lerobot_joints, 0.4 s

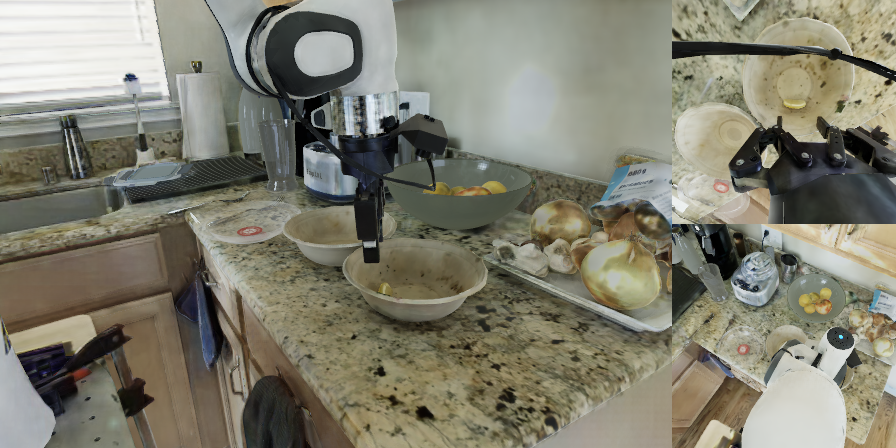R joints 32 9 -31 -142 10 153 -144, 488 -8 89, 4 -2 -100, -69 -72 -2, 65. Camera 108 -485 360, 52 78 -36, 82 -57 -5
{"j1.pos": 31.9, "j2.pos": 9.4, "j3.pos": -31.2, "j4.pos": -141.8, "j5.pos": 9.9, "j6.pos": 152.7, "j7.pos": -143.7, "grip.pos": 73}

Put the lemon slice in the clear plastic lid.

{"j1.pos": 28.8, "j2.pos": 14.5, "j3.pos": -29.3, "j4.pos": -137.1, "j5.pos": 15.0, "j6.pos": 149.3, "j7.pos": -147.5, "grip.pos": 73}
